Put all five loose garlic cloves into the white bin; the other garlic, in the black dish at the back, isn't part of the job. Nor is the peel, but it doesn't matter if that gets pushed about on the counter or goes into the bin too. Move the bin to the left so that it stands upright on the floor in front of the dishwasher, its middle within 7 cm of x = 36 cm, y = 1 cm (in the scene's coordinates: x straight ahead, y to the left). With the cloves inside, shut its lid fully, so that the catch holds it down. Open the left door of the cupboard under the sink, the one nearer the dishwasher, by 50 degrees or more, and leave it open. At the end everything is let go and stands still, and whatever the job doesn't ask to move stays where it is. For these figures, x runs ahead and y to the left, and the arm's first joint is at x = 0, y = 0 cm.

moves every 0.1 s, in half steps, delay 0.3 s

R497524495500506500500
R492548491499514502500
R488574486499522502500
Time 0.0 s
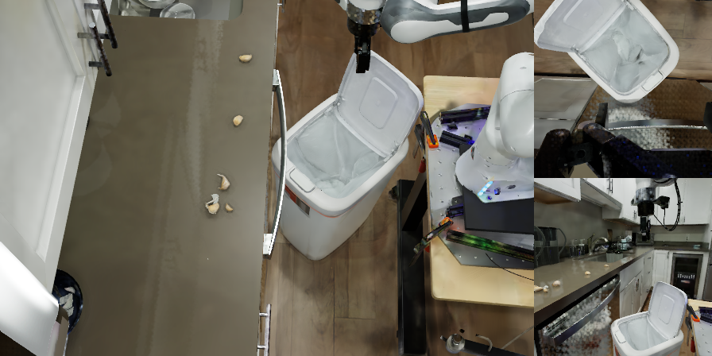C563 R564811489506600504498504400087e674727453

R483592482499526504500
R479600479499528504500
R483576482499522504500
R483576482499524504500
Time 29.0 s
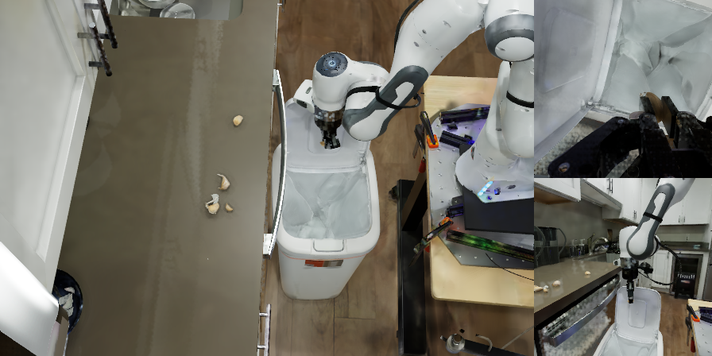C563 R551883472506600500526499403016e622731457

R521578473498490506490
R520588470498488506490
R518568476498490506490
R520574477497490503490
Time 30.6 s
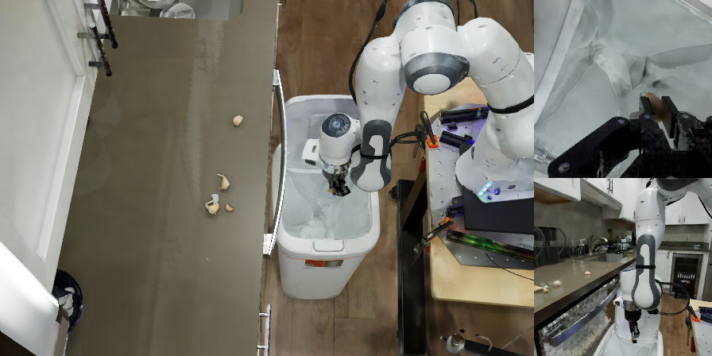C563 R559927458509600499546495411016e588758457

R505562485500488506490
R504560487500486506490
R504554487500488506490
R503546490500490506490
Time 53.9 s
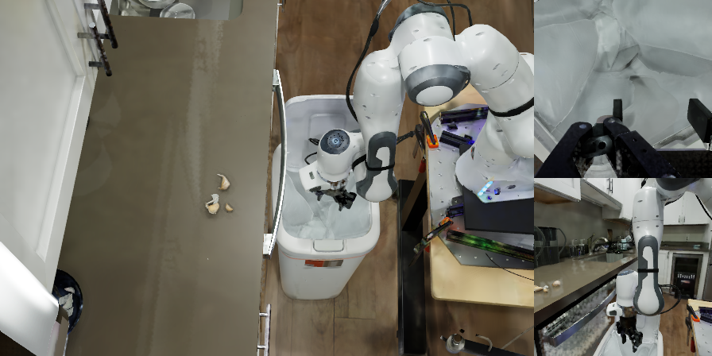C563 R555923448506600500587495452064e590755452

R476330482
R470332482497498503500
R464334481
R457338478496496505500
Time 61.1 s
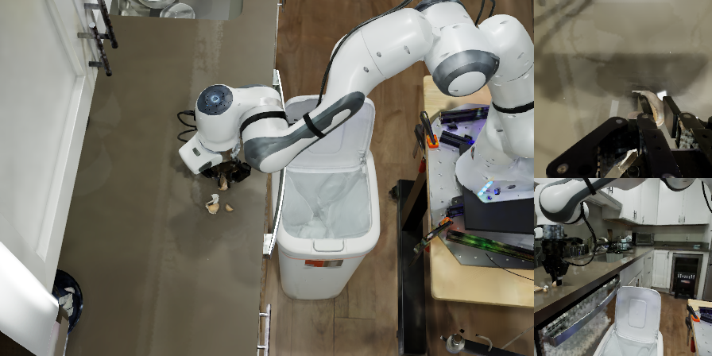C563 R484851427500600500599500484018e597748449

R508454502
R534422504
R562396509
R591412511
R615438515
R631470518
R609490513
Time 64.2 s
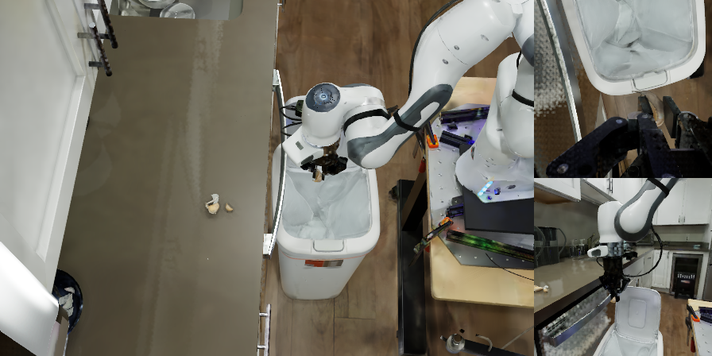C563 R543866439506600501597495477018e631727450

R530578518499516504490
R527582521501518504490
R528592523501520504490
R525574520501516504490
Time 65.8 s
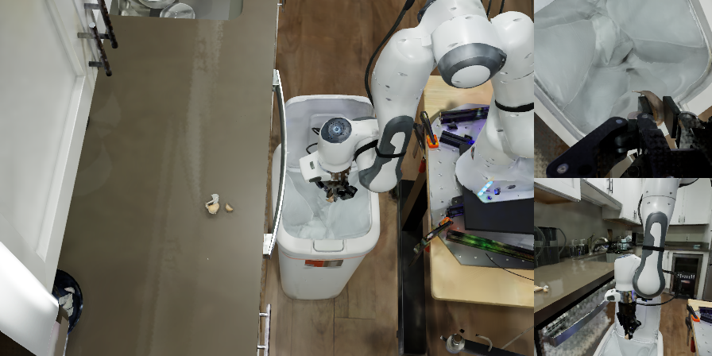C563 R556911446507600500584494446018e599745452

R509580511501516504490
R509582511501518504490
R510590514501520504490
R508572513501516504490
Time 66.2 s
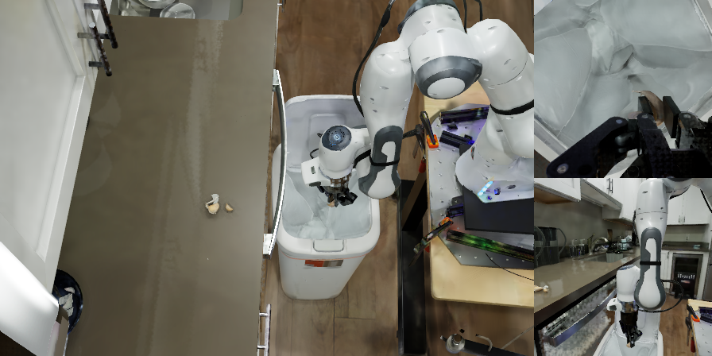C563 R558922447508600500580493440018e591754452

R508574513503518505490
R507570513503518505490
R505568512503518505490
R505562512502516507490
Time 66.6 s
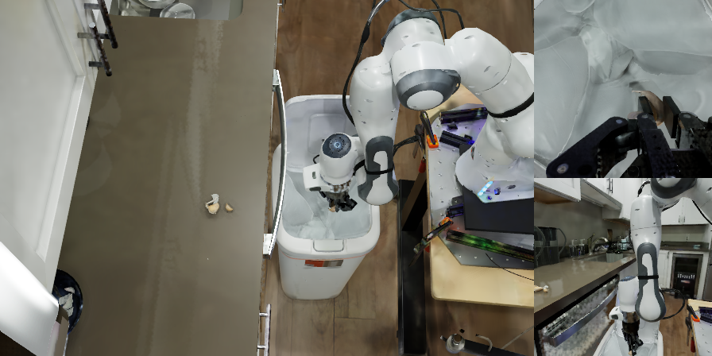C563 R560934448509600499575493434018e584764452

R503552511502514507490
R503542511500512506490
R501532511500510506490
R499524510500510506490
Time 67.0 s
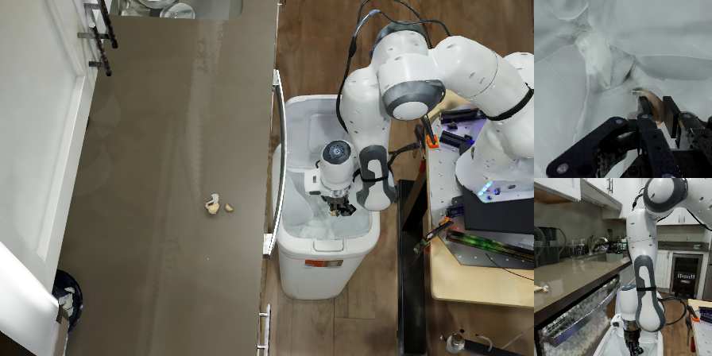C563 R561942449510600499571493430018e579772452

R499518510500510506490
R501516511500510506490
R501516511500510506490
R501516511500510506490
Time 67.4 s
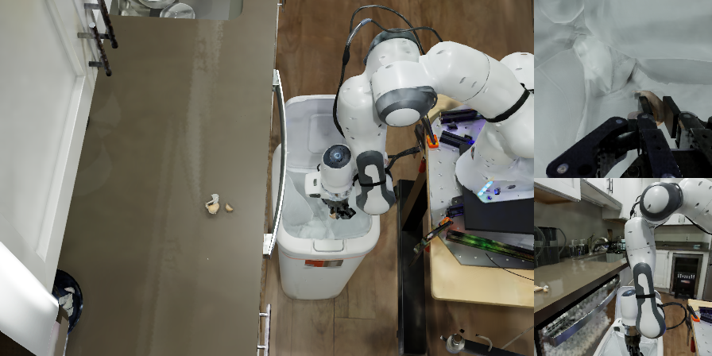C563 R562949450509600499569493428018e577778452

R501510509500508506490
R500504508500506506490
R500500508500506506490
R498496508500506506490
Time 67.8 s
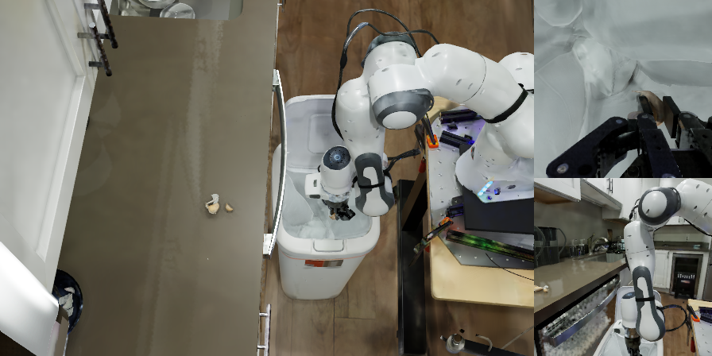C563 R562952450510600499567493426018e576781453

R500494508500506506490
R500494508500506506490
R503494505
R507494504
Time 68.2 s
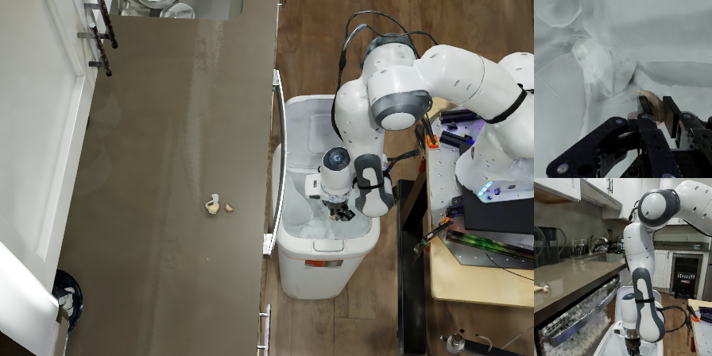C563 R562953450509600499566493425018e575782453

R508494500
R507496498
R503496497
R499496496
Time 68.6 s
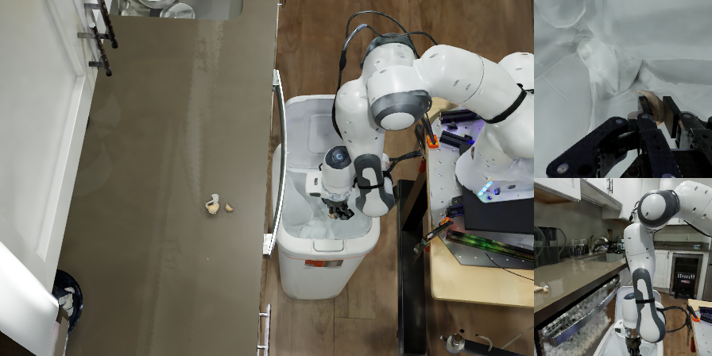C563 R562952451507600500564495424018e575783453

R499496496
R499496497
R498496499
R498496499
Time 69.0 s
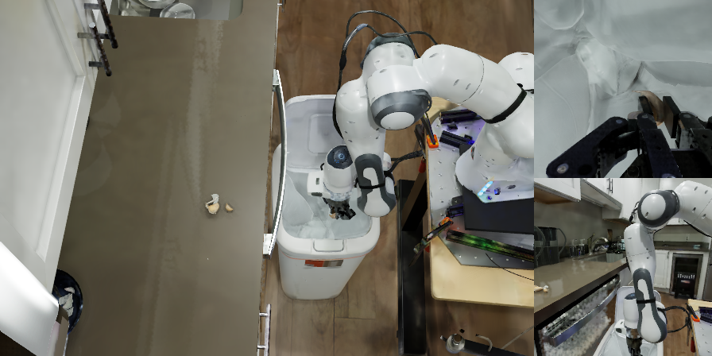C563 R562952451507600499564495424018e575783453

R497496501
R498496499
hold
hold
hold
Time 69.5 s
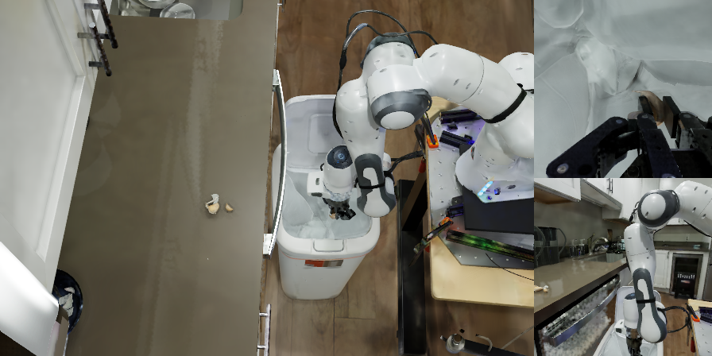C563 R562952451506600499565495424018e575783453

hold
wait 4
R502500501501500498540
R502500501501500498540
R502500501501500498540
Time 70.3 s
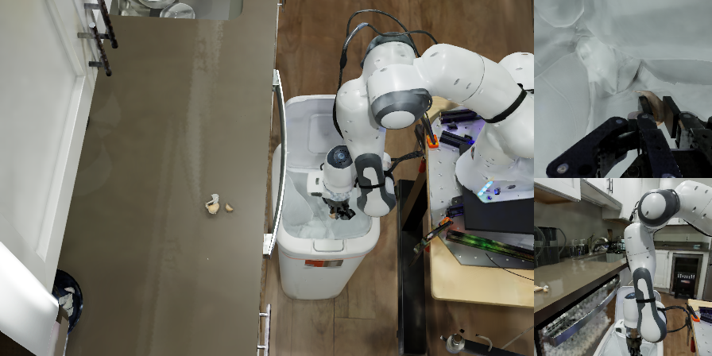C563 R562952451506600499565495424018e576782453

R502500501501500498540
R502500501501500498536
R500500500501500498527
R500500500500500500519
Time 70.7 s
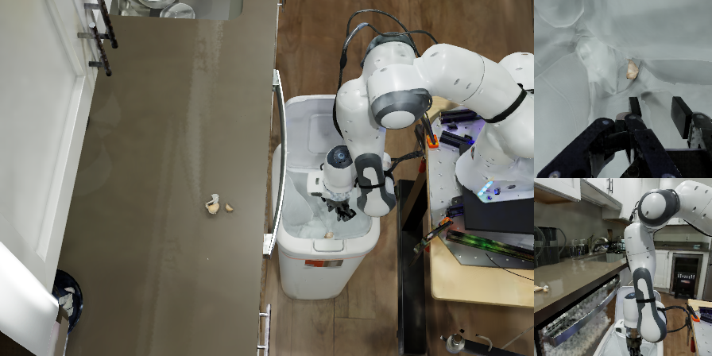C563 R562952451507600499565495424040e576782453

R498500499500500500510
R498502499
R500502500
hold
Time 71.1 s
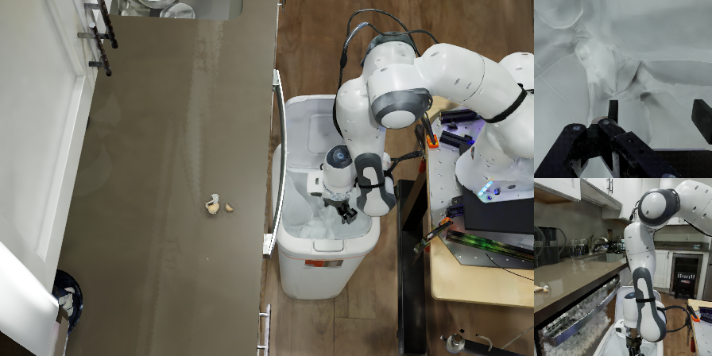C563 R562952451507600499565495424071e576782453

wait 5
R490456491
R483408482501502503500
R477364474
R478334468
R482320465502506501500
R487316467502508501500
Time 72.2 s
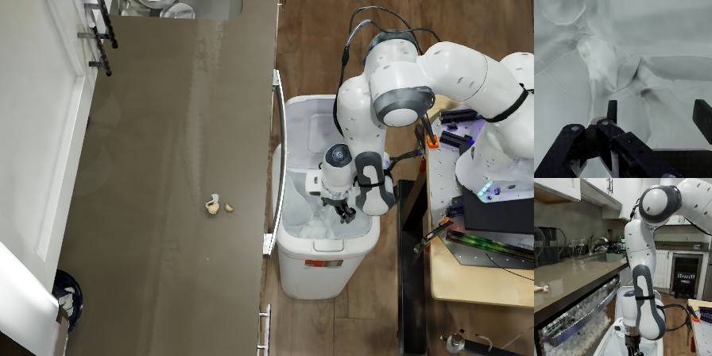C563 R560947450506600499565495424072e578777453

R491318470502508501500
R490322472499508502500
R489326474501506503500
R486328472501506503500
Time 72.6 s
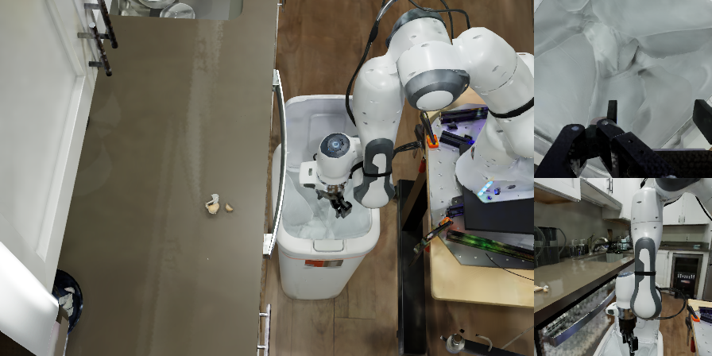C563 R555928446506600499564496424072e587759449

R482330471501506503500
R477332472501508503500
R471336472501508504500
R464340474501508504500
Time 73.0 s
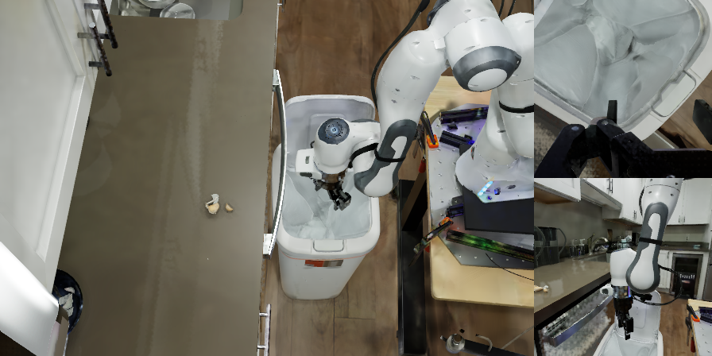C563 R551901440505600499563496422072e607739448

R453344471501506504500
R441348469503506503500
R429354465503506503500
R419362464503506503500
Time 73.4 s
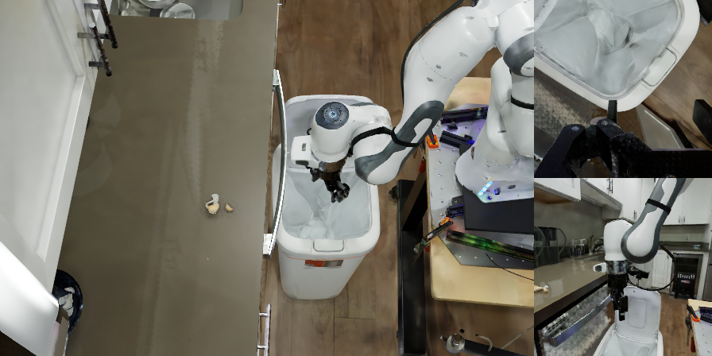C563 R546877435504600499561496421072e625729449

R402374463503506503500
R392384464504504501500
R389410468
R387436471506504500500
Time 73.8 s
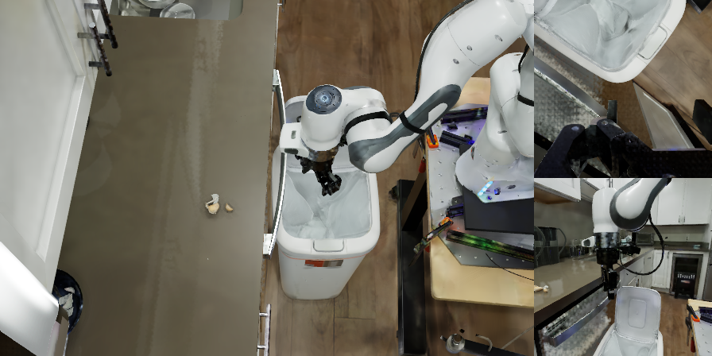C563 R539857430503600498560497420072e635726449

R386460475506504500500
R406484486506504500500
R401496488506502500500
R395502488508502500500
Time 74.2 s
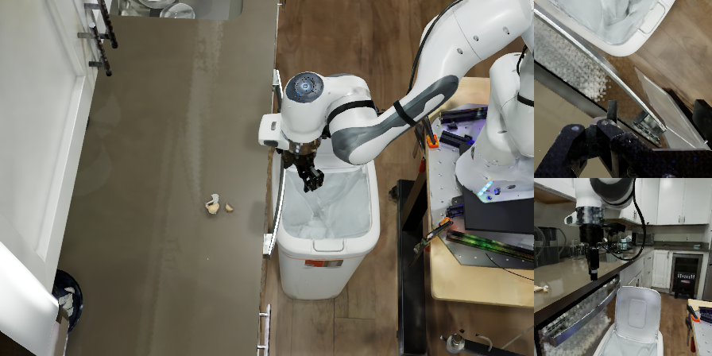C563 R526839423501600497559497420072e634727449

R385500485508502500500
R400502490508504500500
R395506488508504500500
R390508489508504500500
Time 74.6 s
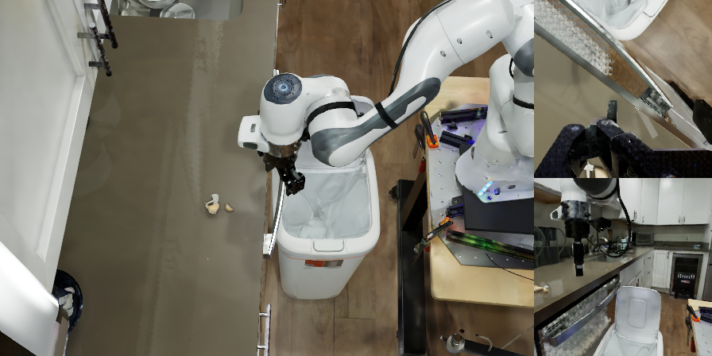C563 R515836419501600496560496420072e625729447

R382506489508504500500
R376508487508504500500
R371508485508504500500
R384510489508504500500
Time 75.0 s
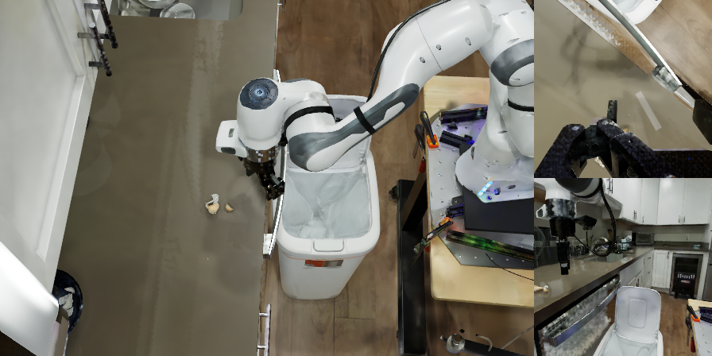C563 R506835416501600496559496420072e617733445

R382520489508504502500
R382530490508504502500
R403528497510504503500
R420546502510504503500
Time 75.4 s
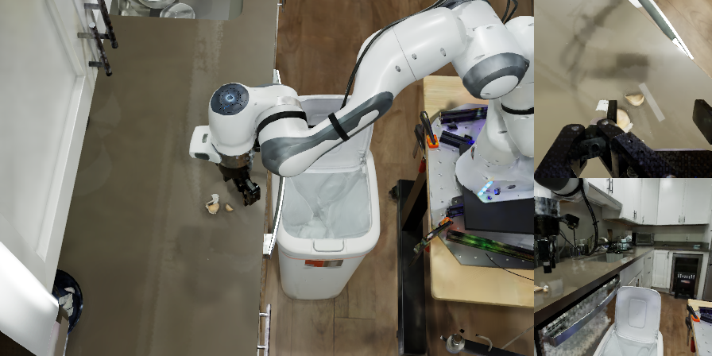C563 R493834413501600496559496420072e606740443

R435556507510504503500
R446552511508504502500
R456552514508504502500
R464548516507504504500
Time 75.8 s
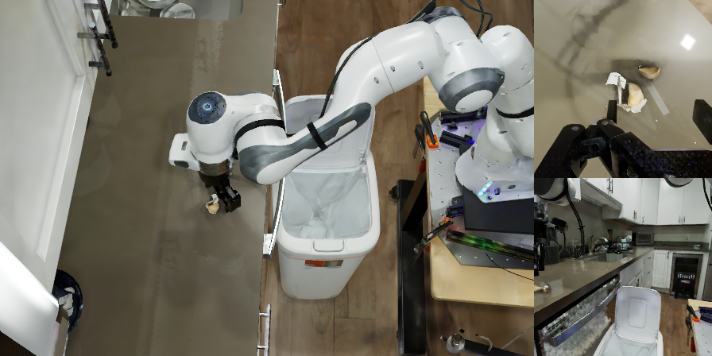C563 R482837409501600496560496420072e596749441

R468544515509504505500
R468534515508504507500
R466532515508504507500
R466530515508504509500
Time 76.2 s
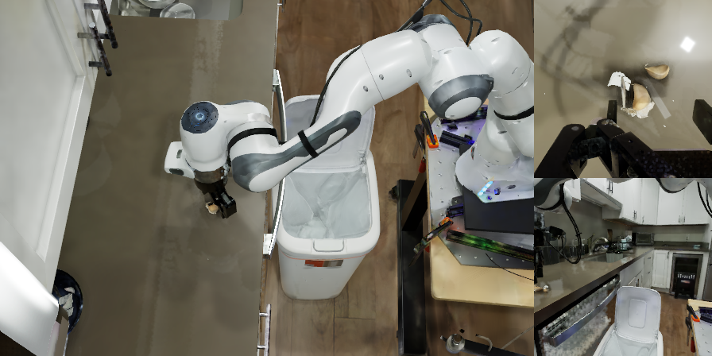C563 R480843409503600497560495420072e593753440

R466532515508504509500
R466532515508504509500
R472532516508504509500
R474532517506504508500
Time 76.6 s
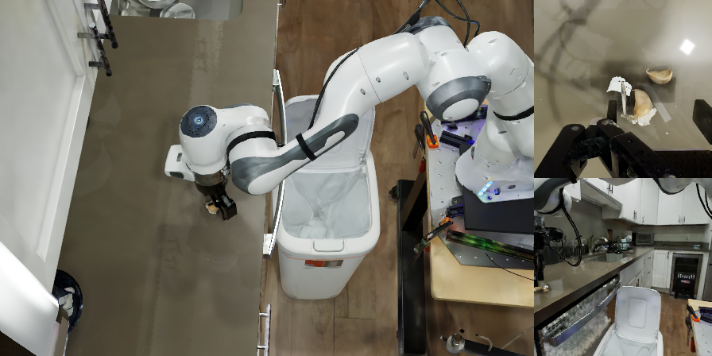C563 R480846409504600497560495420072e592754440

R474528517506504508500
R476524518506504508500
R476520518506504508500
R476518518506504508500
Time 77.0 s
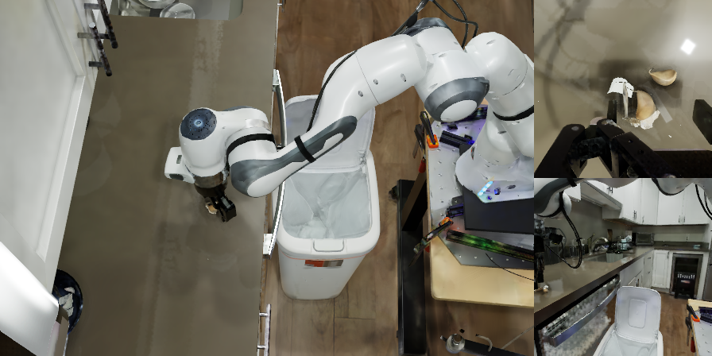C563 R480848409504600497560495420072e591755440

R476518518506504508500
R476518518506504508500
R480516517506504506500
R486512512505502504500
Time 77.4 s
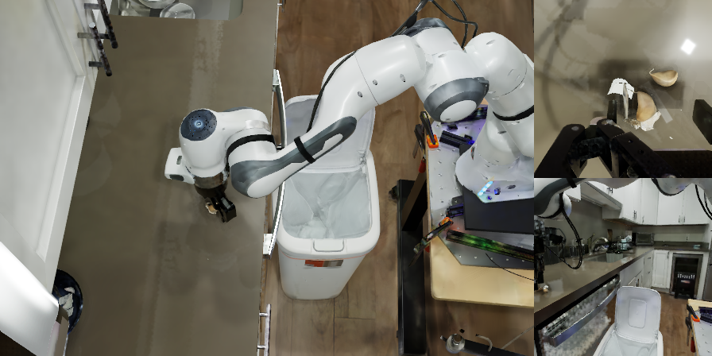C563 R480849409504600497560496420072e591755440

R491506508
R495500503
R497496501
R497496501
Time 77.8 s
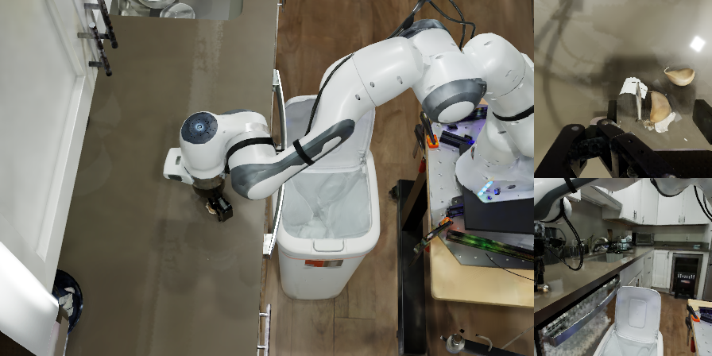C563 R477851411501600500558499419072e591756440

R498496499
R498496499
R498496499
hold
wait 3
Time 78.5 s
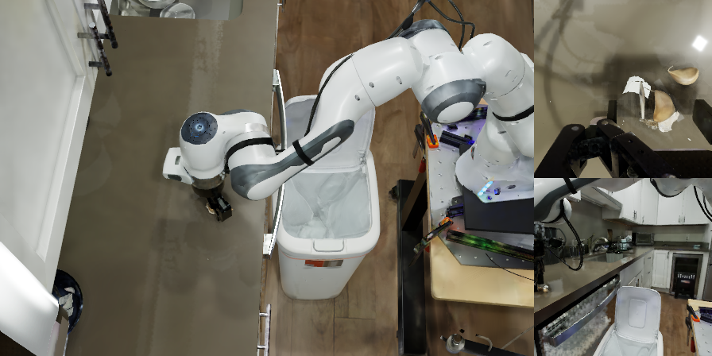C563 R477851411500600500558500419072e590756440

hold
R502500501500500500460
R502500501500500500460
R502500501500500500460
R503500499500500500460
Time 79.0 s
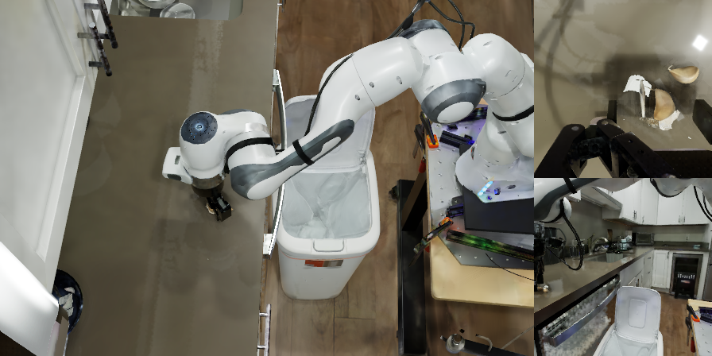C563 R477851411500600500558500419071e590756440

R503500499500500500460
R503500499500500500460
R503500499500500500468
R503500499500500500477
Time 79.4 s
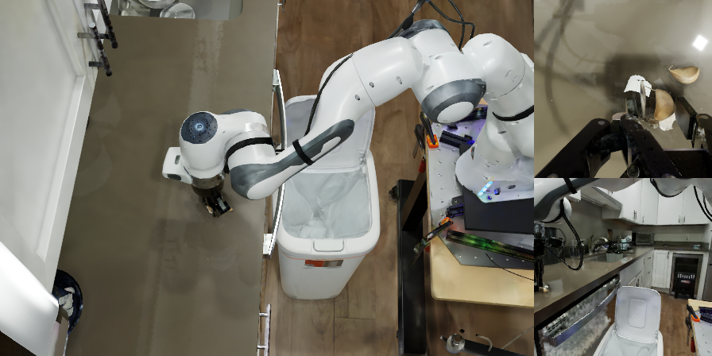C563 R476851411500600500558500419037e590756440

R503502499500500500482
R503502499500500500482
R502502501500500500482
hold
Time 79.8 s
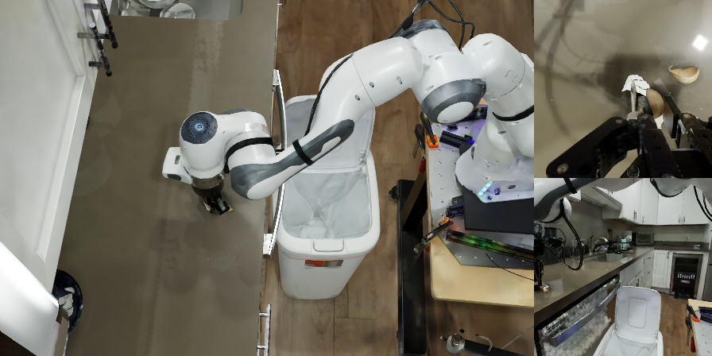C563 R476851411500600500558500419018e591756440

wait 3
R506478500
R508456500
R534424506
R561396513
R590408520
R611432526
R625462530
R599484525
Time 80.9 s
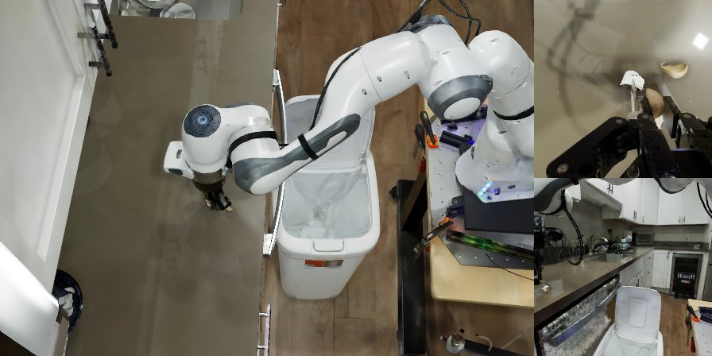C563 R478843412498600500558501419018e594752441

R595494525497502497490
R593498525
R599500526
R578496518
